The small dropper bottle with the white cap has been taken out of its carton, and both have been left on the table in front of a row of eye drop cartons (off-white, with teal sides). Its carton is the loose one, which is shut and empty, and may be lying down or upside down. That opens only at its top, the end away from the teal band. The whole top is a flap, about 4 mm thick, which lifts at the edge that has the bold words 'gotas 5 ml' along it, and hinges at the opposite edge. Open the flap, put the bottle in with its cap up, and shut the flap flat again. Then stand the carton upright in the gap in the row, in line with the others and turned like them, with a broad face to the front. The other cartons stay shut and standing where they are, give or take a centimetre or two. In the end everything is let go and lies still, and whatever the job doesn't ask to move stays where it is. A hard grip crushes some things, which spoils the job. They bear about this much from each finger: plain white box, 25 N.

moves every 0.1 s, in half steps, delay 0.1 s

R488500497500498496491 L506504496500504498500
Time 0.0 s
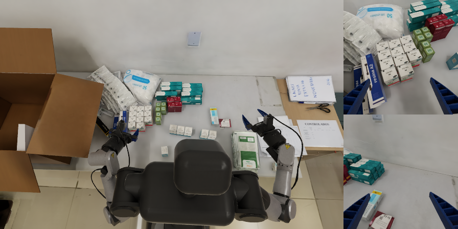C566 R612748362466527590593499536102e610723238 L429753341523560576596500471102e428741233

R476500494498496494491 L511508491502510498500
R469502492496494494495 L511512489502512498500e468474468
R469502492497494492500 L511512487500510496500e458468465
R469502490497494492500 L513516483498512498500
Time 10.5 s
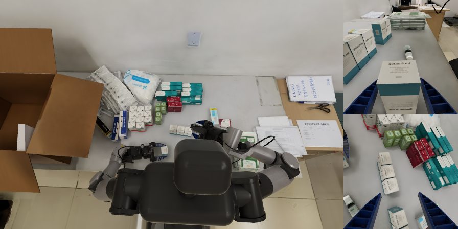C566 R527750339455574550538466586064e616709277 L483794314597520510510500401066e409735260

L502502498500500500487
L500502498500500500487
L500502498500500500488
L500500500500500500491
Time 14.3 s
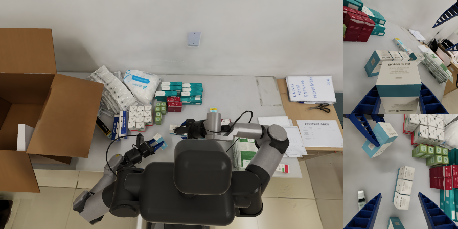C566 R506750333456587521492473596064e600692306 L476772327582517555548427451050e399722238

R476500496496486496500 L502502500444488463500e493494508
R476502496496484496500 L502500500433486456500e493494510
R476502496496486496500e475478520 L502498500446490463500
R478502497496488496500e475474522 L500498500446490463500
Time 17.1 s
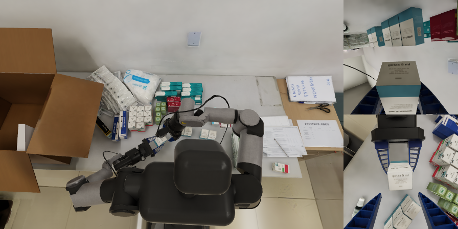C566 R484754329462592491448487585064e572682319 L476772327582517555446488584050e391714251

R492506499
R494506498498496500500
R496504498
hold
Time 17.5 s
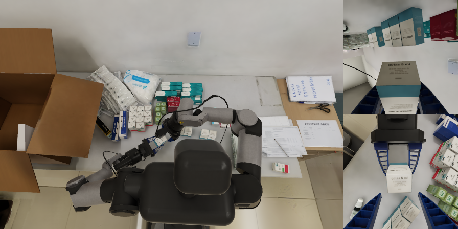C566 R482755329462592489446488583064e571683319 L476772327582517555446488584050e391714251

hold
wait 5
R487504491
R477508485
R479506487
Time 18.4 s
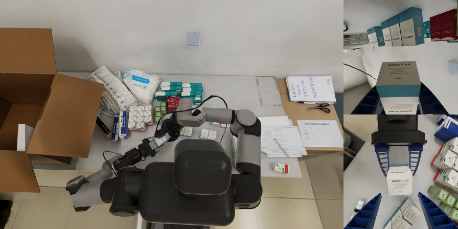C566 R480756327463592488446489584064e569684320 L476772327582517555446488584050e391714251

R484506493
R486508495502500498500
R488508493
R490504497
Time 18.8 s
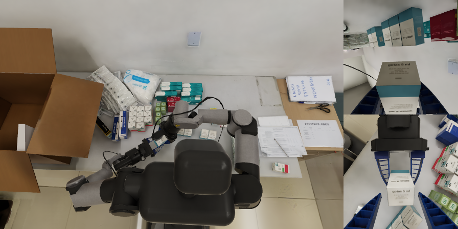C566 R478758325463592489446489583064e566684320 L476772327582517555446488584050e391714251

R492508501500500500495
R494510500500500500495
R496510500500500500495
R496508500
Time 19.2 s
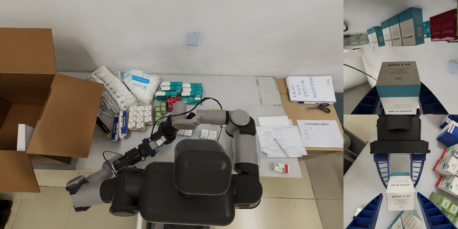C566 R476759325464592488446489583059e565685320 L476772327582517555446488584050e391714251

R496506500
R498504500500500500494
R500502502500500500495
R500502502502500500494
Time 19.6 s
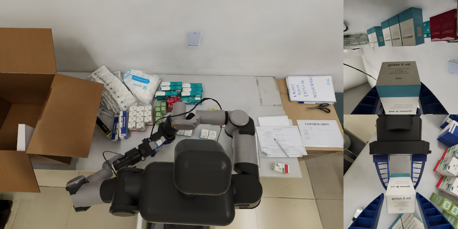C566 R476760325464592488446489583053e564686320 L476772327582517555446488584050e391714251

R500500500500500500494
R500500500500500500494
R500500500500500500494
R500500500500500500495
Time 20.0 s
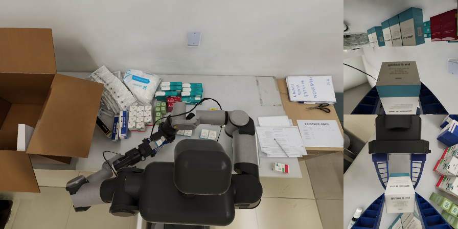C566 R476760325464592488446489583050e564686320 L476772327582517555446488584050e391714251

R500500500500500500495
R500500500500500500507
hold
hold
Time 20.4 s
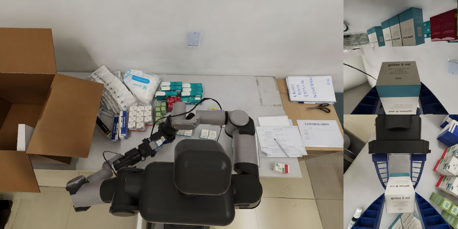C566 R476760325464592488446489583050e564686320 L476772327582517555446488584050e391714251

hold
R502494500
R504490502
R510484505
R517478509 L496502502
R525478514 L494506502
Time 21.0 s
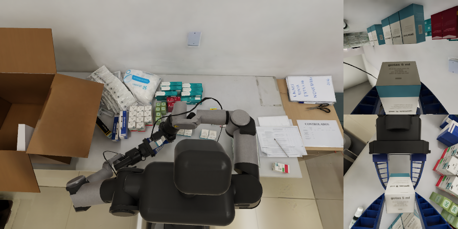C566 R477759325463592488446489583050e565685320 L477771327582516555447488584050e391714251

R529482518 L494510500
R529490518
R527496518
R519500513
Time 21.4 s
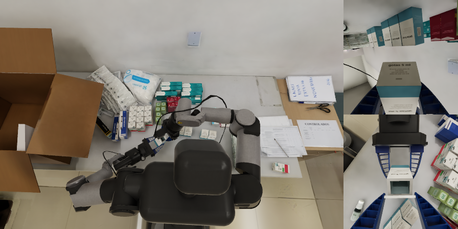C566 R482755328463592488445489583050e570683320 L476772327582517555446488584050e391714251

R512502507
R508502505500500500514
R506500504500500500507
Re500490500
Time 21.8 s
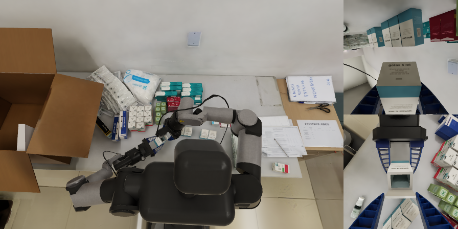C566 R484756329463592488445489583057e571683319 L476772327582517555446488584050e391714251

hold
hold
hold
hold
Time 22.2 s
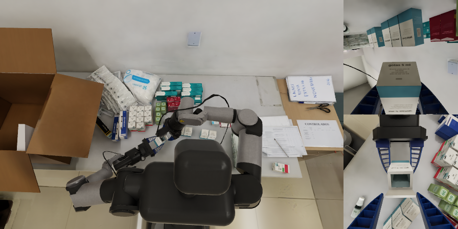C566 R484756329463592488446489583057e570682320 L476772327582517555446488584050e391714251

R485494491
R471490482
R469492478
R475496484
R485498491500500500495
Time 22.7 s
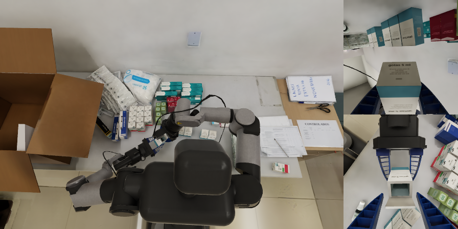C566 R479754326463592488446489583057e568681320 L476772327582517555446488584050e391714251

R494500496500500500495
R500500500500500500494
R500500500500500500494
R500502500500500500494
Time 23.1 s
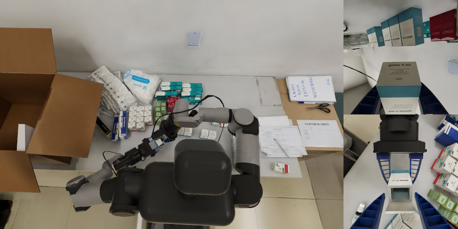C566 R478754325463592488446489583050e567681320 L476772327582517555446488584050e391714251

R500502500500500500494
R500500500500500500494
R500500500500500500494
R500500500500500500494
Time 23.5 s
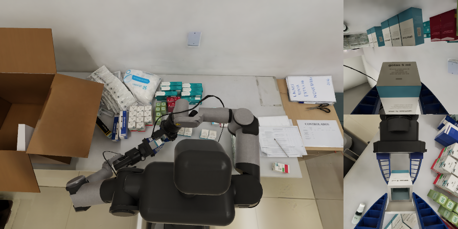C566 R478754325463592488446489583042e567681320 L476772327582517555446488584050e391714251

R500500500500500500494
R500500500500500500494
hold
hold
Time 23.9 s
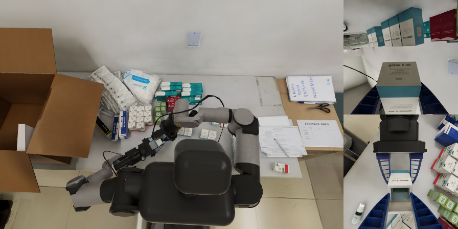C566 R478754325463592488446489583034e567681320 L476772327582517555446488584050e391714251

hold
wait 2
R508504505
R519508513
R523512517
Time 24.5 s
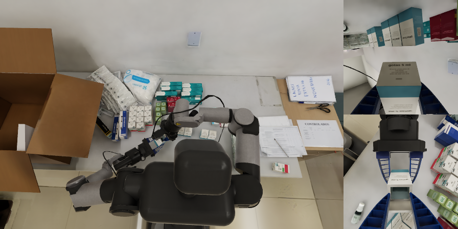C566 R479754326463592488445489583033e567681320 L476772327582517555446488584050e391714251

R521512515
R517510511
R510506507
R508506507
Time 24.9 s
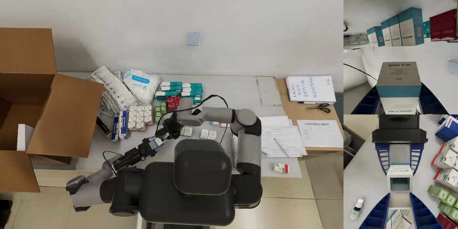C566 R483756329463592488445489583033e570682320 L476772327582517555446488584050e391714251

R510506507
R513506509
R510506507
R508506505
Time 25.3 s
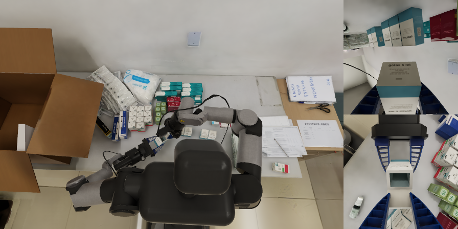C566 R484757330463592488445489583033e572683319 L476772327582517555446488584050e391714251

R508504505
R506504504
R504502502
hold
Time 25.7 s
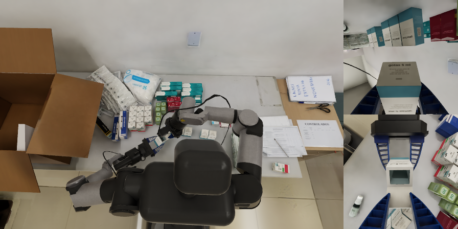C566 R485757331463592488445489583033e572683319 L476772327582517555446488584050e391714251

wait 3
R506490498502504494500
R510480495503508490500
R508472496503506488500
R510472495503506488500
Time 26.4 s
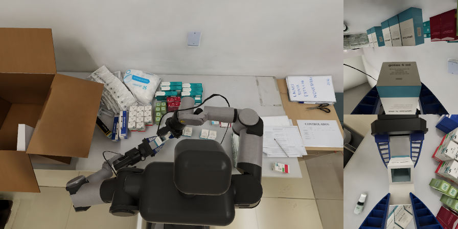C566 R487754330468594491449491586033e571680320 L476772327582517555446488584050e391714251

R508470496503506488500
R504480496504502494500
R507494492502502496511e498468500
R519502487501504492511e502466498
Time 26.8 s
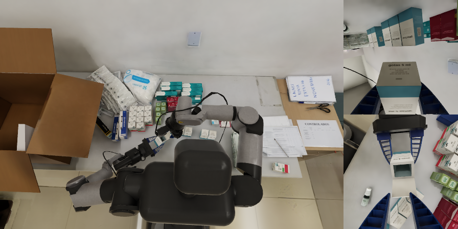C566 R489751328473596493452493587037e570675320 L476772327582517555446488584050e391714251

R527504488503504490507
R525504484503504492500
R527504486503506492500
R527504484503504490500
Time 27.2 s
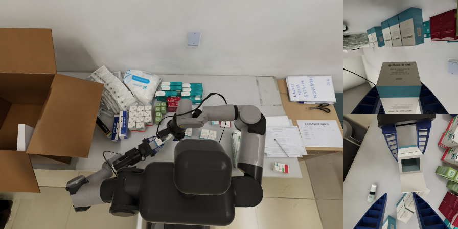C566 R494752326479598496456495589044e570670320 L476772327582517555446488584050e391714251

R525504484501504490500e500472498
R515502491e498472498
R516504495504502494512 L496500502500496502500
R519510489503504492512 L494500506502492502500
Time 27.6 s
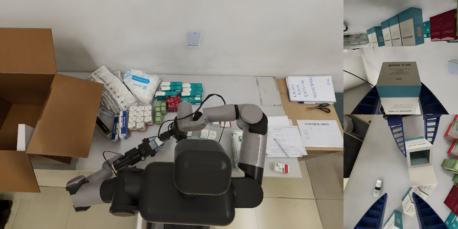C566 R498753324484599497458496591046e571667319 L476772327582517555446488583050e391714251

R523512485501504492507 L495500508500490500500
R523512485501504492500 L495500508500492500500
R523512487503506490500 L492500506500492500500
R523512487503506490500e490480499 L493500508500490500500
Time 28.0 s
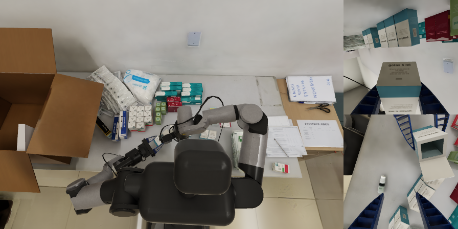C566 R502755321489599499462497592055e570666319 L475772328578517560442487580050e392715248

R521512485501504492500e490478499 L494500506500490500500
R519516489501504492500 L494500506502492500500
R515522489501504492500 L492500506502492502500
R513526489501504490500 L491500509500490502500
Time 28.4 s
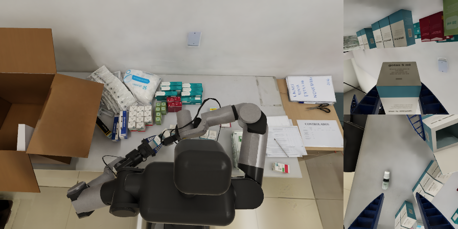C566 R506758319495600500466498594055e568663319 L474772329575517564437486577050e393717244

R513526489501504490500 L493500508500490500500
R513524491503504490500 L495500508500490500500
R513524491503504490500e476494500 L493500508500490500500
R513522489501504492500e476494500 L492500506500492500500
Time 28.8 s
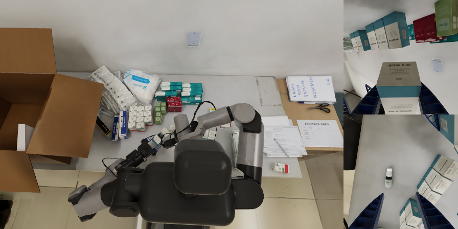C566 R509763317502600502469499595055e565665320 L473772331570517569432485572050e395718241

R511524491501504492500 L492500506500492500500
R510526493501504492500 L494500506502490500500
R508528494501504492500 L494500506502490500500
R510528493501506492500 L492502506500492500500
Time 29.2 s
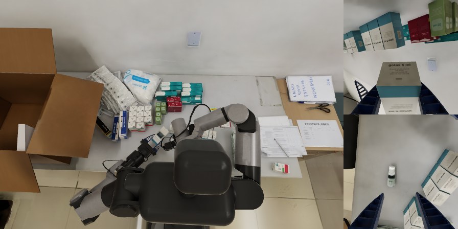C566 R511768315508600502472500596055e560666320 L472772332566517573428484568050e397720237

R510528493501506492500 L493500508500492500500
R510528493501504492500 L493500508500492502500
R508530494501504492500 L494500506500492500500
R506524496501504492500 L494500504500492500500
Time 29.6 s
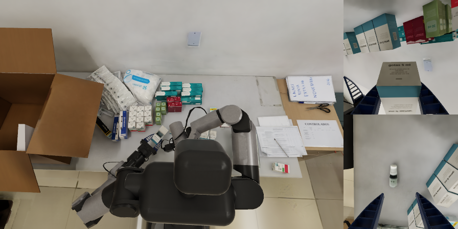C566 R513775314514599503477500597055e556669320 L471772333561517577425483564050e400722234

R506524496501504492500 L494500504500492500500
R506526496501504492500 L492500506500492500500
R508528494501506492500 L493500508500490500500
R508528494501506492500 L493500508502490500500
